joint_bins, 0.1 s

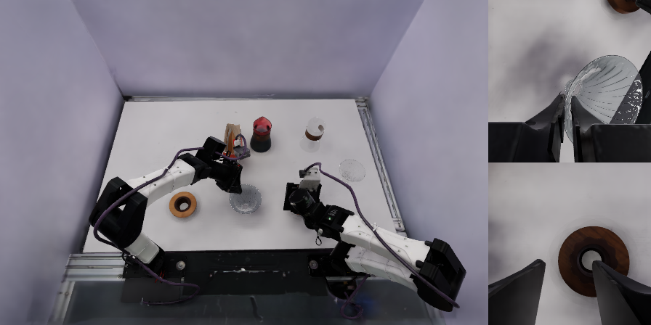R joints 50 53 24 -18 36 37, 215 -173 84, 81 6 -58, 2 -100 -9, 52. L joints -35 92 58 -22 32 -2, 240 25 97, 9 -71 -70, -71 -54 46, 5. Camera -164 13 953, 51 -1 -86, -1 -100 0

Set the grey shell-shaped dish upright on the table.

131 126 127 126 129 129 153 128 128 128 128 128 128 0
